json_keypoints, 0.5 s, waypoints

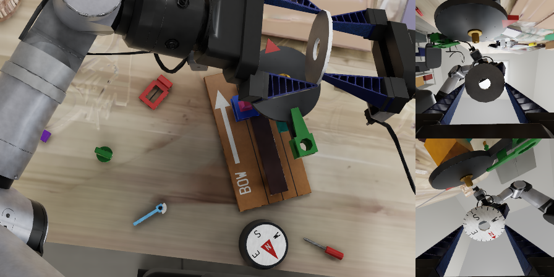R 359 21 260, -1 100 -3, -89 1 46, 97. L 359 42 262, 1 -96 -28, 100 1 0, 97. Camera 126 220 847, 17 -10 -98, 9 -99 12
{"right": {"points": [360.2, -98.6, 264.3, 411.3, 20.9, 233.5, 307.1, 21.9, 287.1]}, "left": {"points": [357.6, 157.7, 295.7, 417.5, 43.1, 262.1, 300.3, 41.7, 262.2]}}

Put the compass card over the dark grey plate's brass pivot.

{"right": {"points": [360.0, -98.4, 263.9, 393.1, 21.3, 242.4, 325.0, 21.9, 277.4]}, "left": {"points": [357.6, 157.6, 295.9, 420.5, 43.0, 262.5, 297.1, 41.6, 262.6]}}
